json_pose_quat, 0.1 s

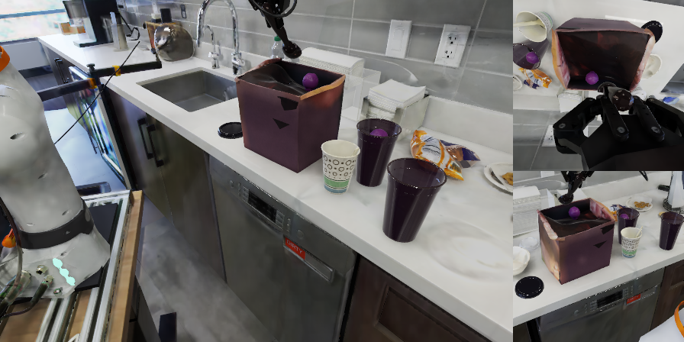R 520 256 363, 31 21 -93, -54 84 1, 27. Camera 300 -537 478, 16 82 -55, 97 -22 -4
{"arm": {"position": [0.520, 0.256, 0.363], "rotation": [0.182, -0.276, 0.942, 0.058], "gripper": 0.027}}

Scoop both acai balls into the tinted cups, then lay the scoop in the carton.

{"arm": {"position": [0.519, 0.255, 0.363], "rotation": [0.184, -0.273, 0.943, 0.057], "gripper": 0.000}}
